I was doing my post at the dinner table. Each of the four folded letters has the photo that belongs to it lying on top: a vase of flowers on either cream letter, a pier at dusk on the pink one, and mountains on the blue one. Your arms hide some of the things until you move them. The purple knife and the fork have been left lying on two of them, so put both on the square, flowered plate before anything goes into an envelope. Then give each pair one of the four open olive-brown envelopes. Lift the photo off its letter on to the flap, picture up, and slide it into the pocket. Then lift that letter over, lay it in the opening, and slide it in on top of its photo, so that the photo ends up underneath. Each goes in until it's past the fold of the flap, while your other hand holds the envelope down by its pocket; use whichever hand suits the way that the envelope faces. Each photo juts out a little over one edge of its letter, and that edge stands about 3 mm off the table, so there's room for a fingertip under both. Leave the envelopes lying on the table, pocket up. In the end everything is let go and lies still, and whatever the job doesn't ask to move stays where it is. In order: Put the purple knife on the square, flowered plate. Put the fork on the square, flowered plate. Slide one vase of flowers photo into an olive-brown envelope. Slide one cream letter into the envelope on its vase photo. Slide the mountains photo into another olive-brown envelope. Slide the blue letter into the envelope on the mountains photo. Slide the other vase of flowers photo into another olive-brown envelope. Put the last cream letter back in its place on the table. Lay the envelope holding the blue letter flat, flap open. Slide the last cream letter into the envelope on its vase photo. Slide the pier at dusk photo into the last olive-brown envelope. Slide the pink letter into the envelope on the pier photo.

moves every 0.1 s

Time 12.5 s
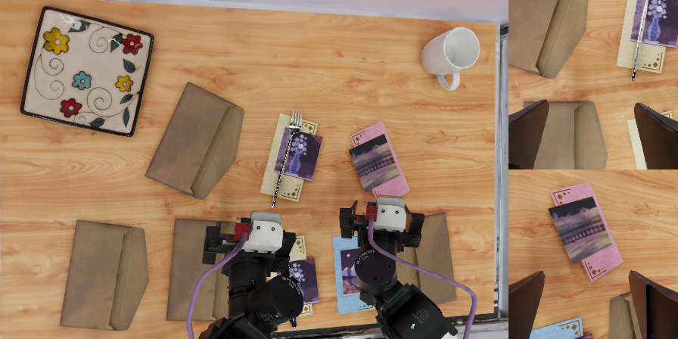C600 R594679227528551581589455497086 L527673219510566574599494491087

R520500504500506500500 L507506485500495500490
R540500509500512500500 L515513470499489500490
R558500513500517500500 L526520452499486501479
R568500514500520500500 L532527441498485502486
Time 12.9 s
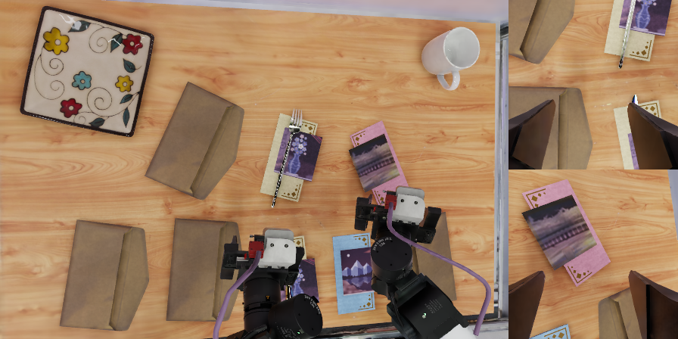C600 R605679230538551577588455487086 L534676210509567573600494494069

R546499508500514500500 L530531439498483503478
R522499504500507500500 L527529441498481503487
R504499501 L530522444500481501478
R499498501 L534515447502482499486
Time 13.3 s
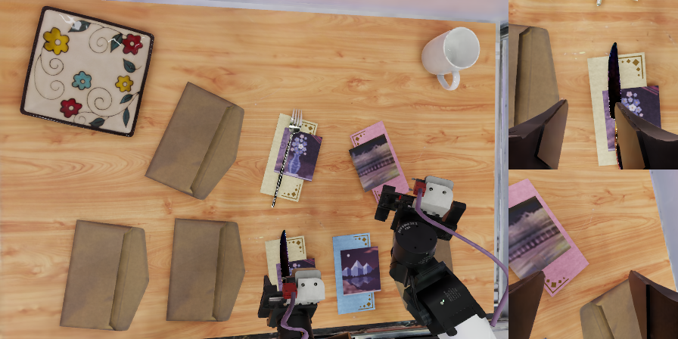C600 R615679231545551573586454479086 L548687189500572569600498503044

R499498501 L532519454503485499483
R499498501 L528525462503488499492
R498498501 L513529479504491500494
R498498501 L503530493504494501500
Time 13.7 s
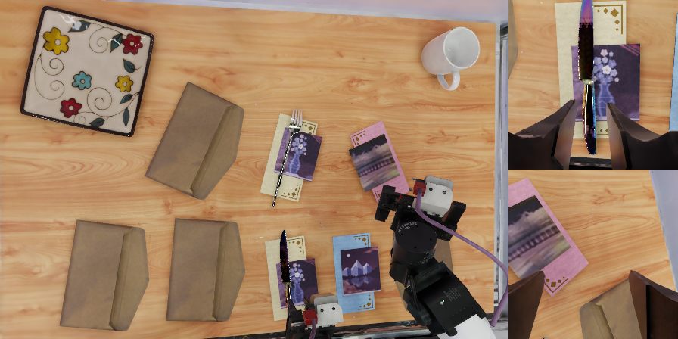C600 R615679231545551573586454479086 L558696176495573568599498510032

R499498501 L496518502505496501500
R498498502 L493511504505497502500
R498498502 L494505504505498502500
R499498502 L495502504505499502500
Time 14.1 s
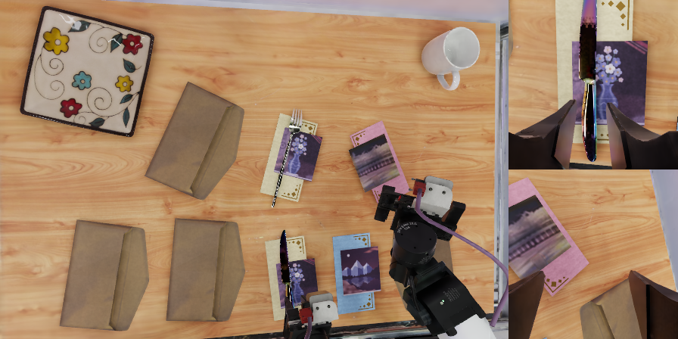C600 R615679231545551573586454479086 L558700176493573568599498512031

R499498502 L495501504505499502500
R500498502 L495501504505499502500
R500498502 L494501504504499502500
R500498502 L494501504504499502500
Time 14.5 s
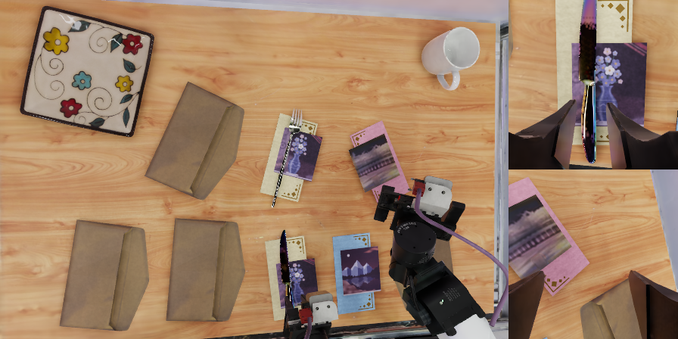C600 R615679231545551573586454479086 L557700177493572569599497513031

R500497502 L495501503504499502500
R500497501 L497500502503499501500
R500498501
hold
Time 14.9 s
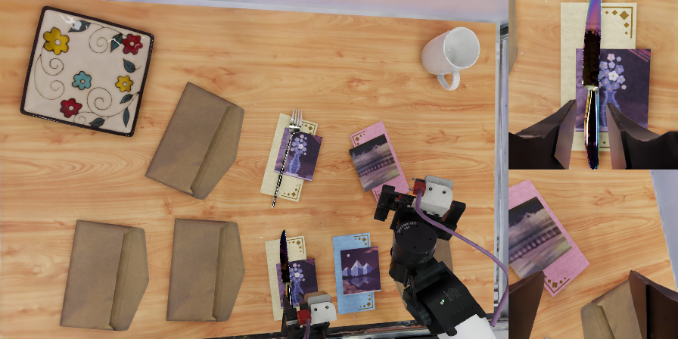C600 R614679232545551573587455479086 L557700177492570571599498514031

hold
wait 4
L503510497
L506520495500501500500
L505524496
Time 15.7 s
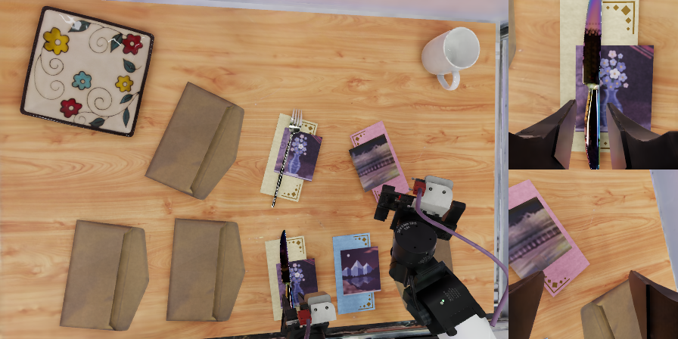C600 R614679232545551573587455479086 L557703176491570571599500513031

L504522497500501499500
L504511501
L506505502500500497500
L506501502
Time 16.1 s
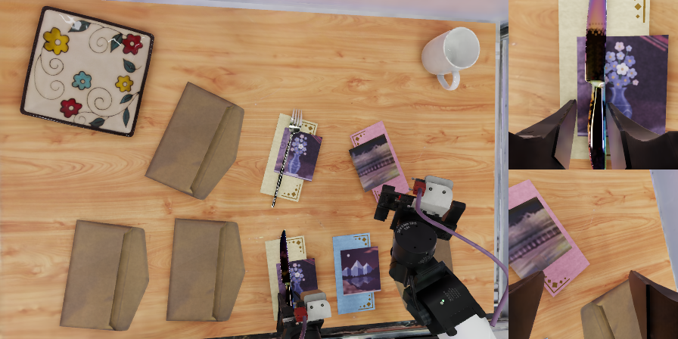C600 R614679232545551573587455479086 L556707176490570571599501512031

L506501502
L505501501
L505501501
L505501501
L505501501
L505501501
L504501501
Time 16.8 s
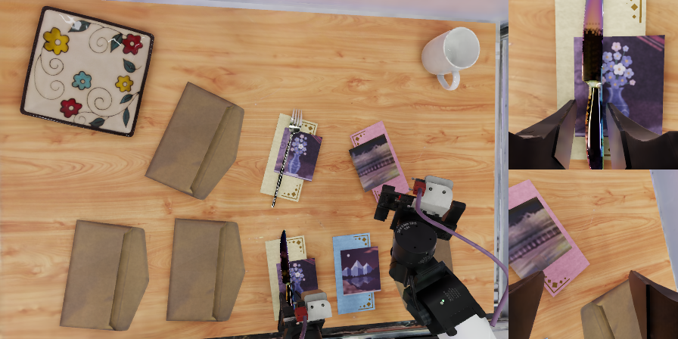C600 R614679232545551573587455479086 L557707176491570571599500512031

L502501501
hold
hold
hold
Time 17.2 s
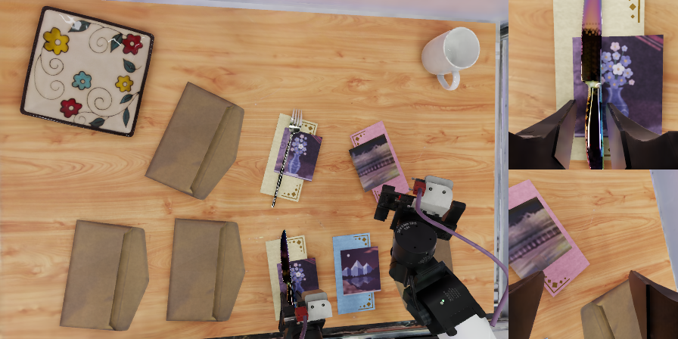C600 R614679232545551573587455479086 L557708176492570571599499512031

hold
hold
L501501499499500500469
L501501499499500500469
L498501499499500501480
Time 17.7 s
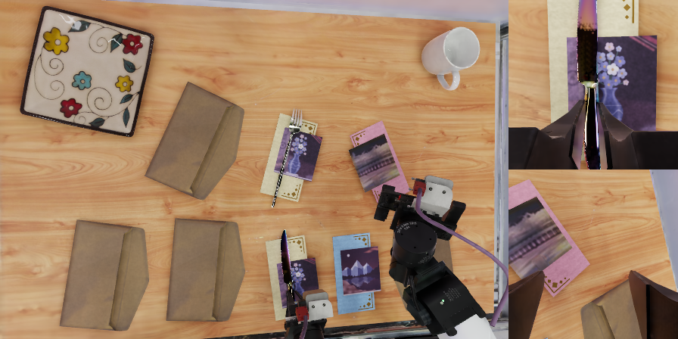C600 R614679232545551573587455479086 L559708176493569572599497512014

L496501498499500502487
L496501498499500502487
L497500498499500502487
L496493499499500501490
L496486499500500500490
L493469498499501502490
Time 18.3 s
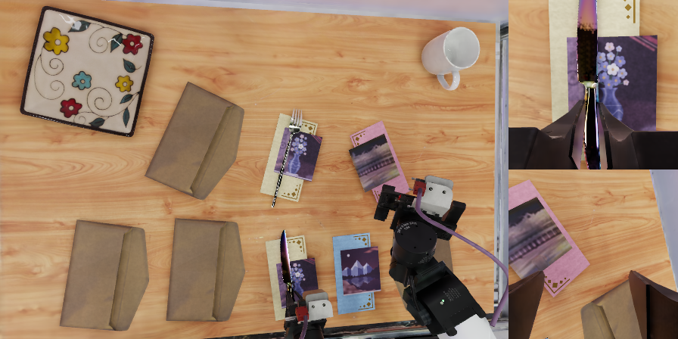C600 R614679232545551573587455479086 L558708176492570571599498512014

L492452498499501504490
L487438512
L485429527501500498490
L469443548502498496490
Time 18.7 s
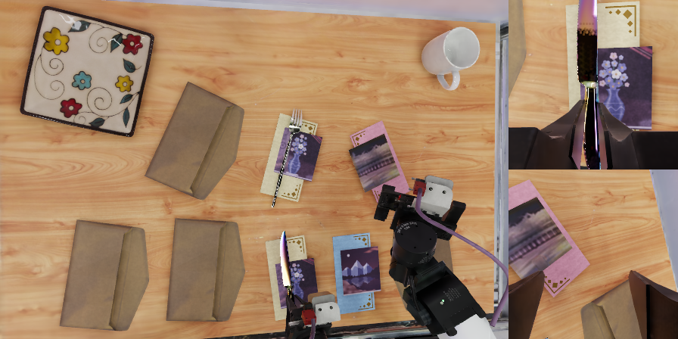C600 R614679232545551573587455479086 L555696179490571570599503512014

L458460564502496495490
L450477570502496496490
L449487570503496497490
L454488569504498496490
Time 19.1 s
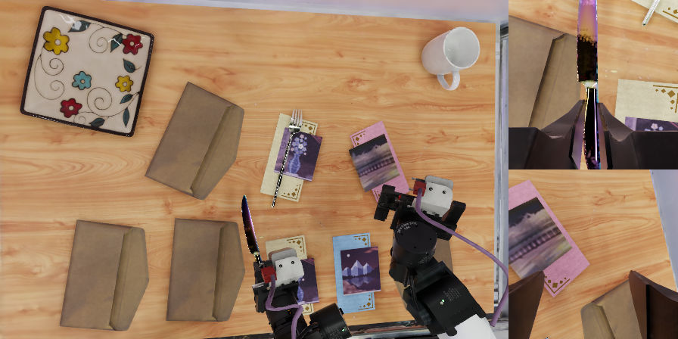C600 R614679232545551573587455479086 L535692200480572566597506523014

L458486570505498494490
L458484572506498494490
L457483574507498493490
L457483574507498494490
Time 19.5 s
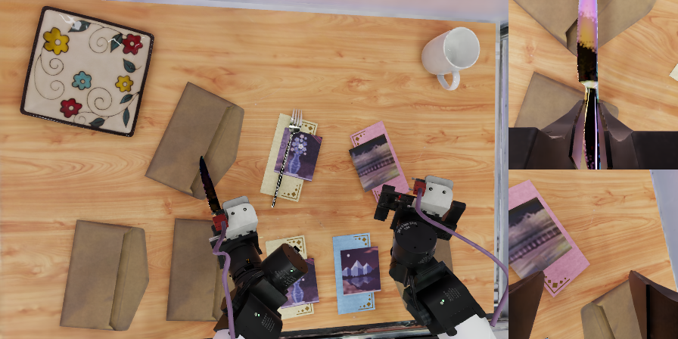C600 R614679232545551573587455479086 L516692220475573563595505531014

L456484574507498495490
L457486576507498496490
L459486580507497496490
L458484581508497496490
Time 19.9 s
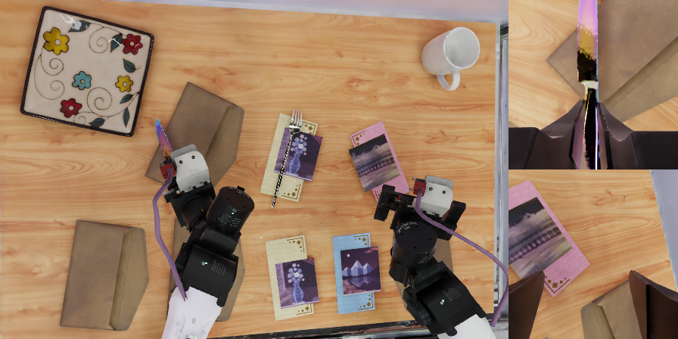C600 R614679232545551573587455479086 L498694239470575559592506539014

L457482581508496496490
L455482580508496497490
L453483579508496498490
L452485576507496498490
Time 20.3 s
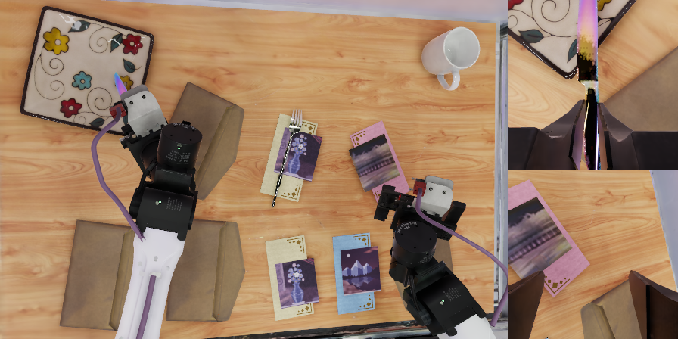C600 R614679232545551573587455479086 L481694262466574558588504547014

L450486573505495499490
L452488571506495499490
L455490569508495499490
L470502549508497499490
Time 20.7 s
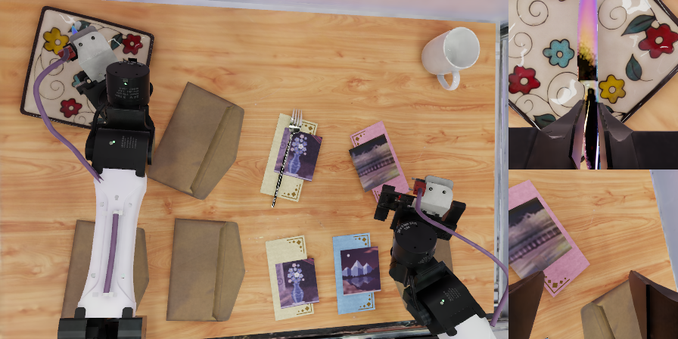C600 R614679232545551573587455479086 L465696283462573557584502554014

L485512533508499499490
L497514516506500500490
L503509514508501500490
L505505513508501500490
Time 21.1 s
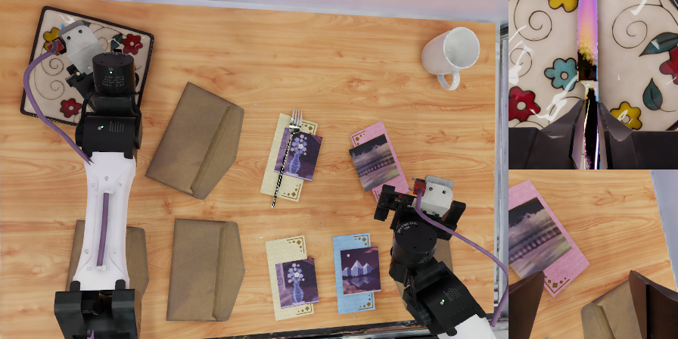C600 R614679232545551573587455479086 L460704285461574555583503555014

L504505512508501500490
L504500512507501500490
L504497511507501500490
L505497509505501499490
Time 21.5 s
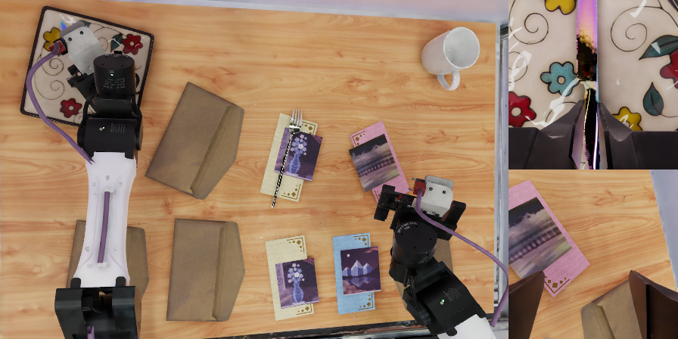C600 R614679232545551573587455479086 L460705286461573556583502555014

L505497508505501499490
L505498508504501499490
L505497508505501499490
L505497507504501499490
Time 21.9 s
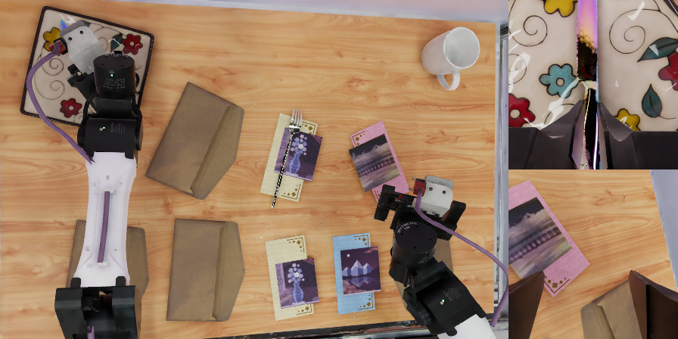C600 R614679232545551573587455479086 L460705287461572558583501555014

L505498506504501499490
L504498503
L504498502
L504498500
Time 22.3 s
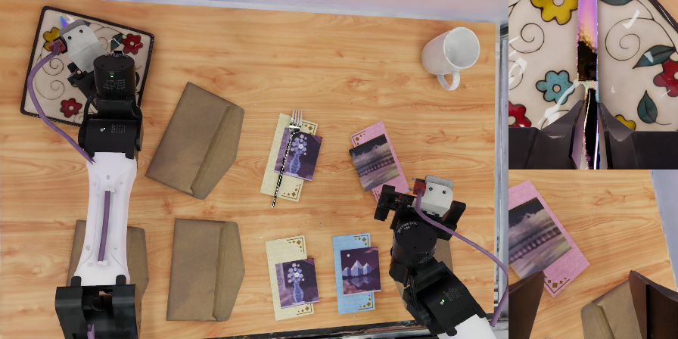C600 R614679232545551573587455479086 L460705288461570560583500555014

L503499499
L503498499
L503499499
L503499499
L503499499
L503499499
L502499499
L502499498
L501499498
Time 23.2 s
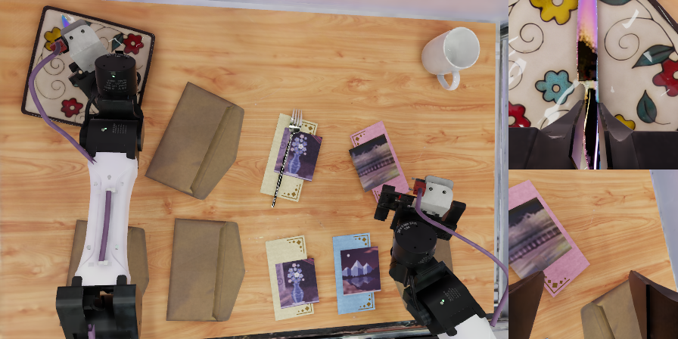C600 R614679232545551573587455479086 L461705288461570560584499555014

L501499498
L501499498
L500499498
L500499498
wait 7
L499499500500500500514
L499499500500500500513
L499499500500500500513
